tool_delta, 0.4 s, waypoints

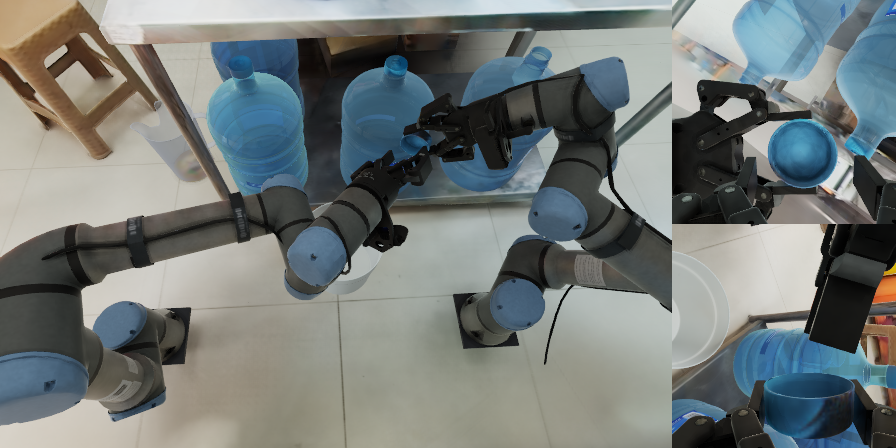R 156 555 439, -79 60 13, -55 -78 28, 56. L 135 542 401, 55 28 79, -75 58 31, 67. Camera 1181, 0 90 43, 100 0 0

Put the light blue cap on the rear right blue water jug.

R498502497500500500484 L498497495500500500501
